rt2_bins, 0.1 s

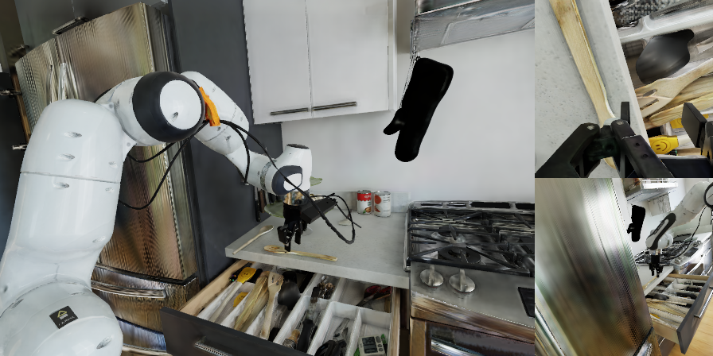R 640 -80 73, 15 16 -98, -95 30 -9, 48. Camera -137 -413 454, 87 46 -17, 45 -89 -9

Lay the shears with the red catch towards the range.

0 120 123 126 126 128 114 114
